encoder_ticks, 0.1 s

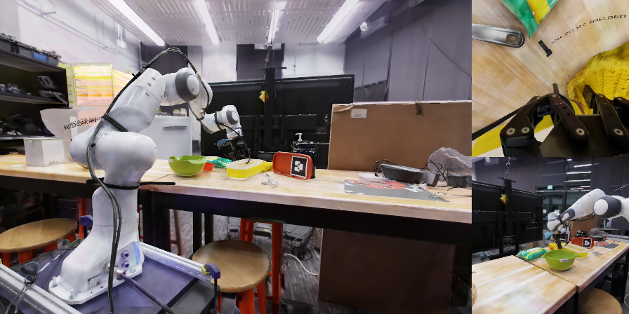R joints 7 35 -9 -80 -13 114 124, 720 -65 25, -1 -27 -96, 87 -48 13, 44. Camera -382 -568 234, 89 44 -13, 45 -89 1
2125,2451,1944,1142,1901,3350,3459,44

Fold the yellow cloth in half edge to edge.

2122,2449,1944,1117,1902,3381,3461,44
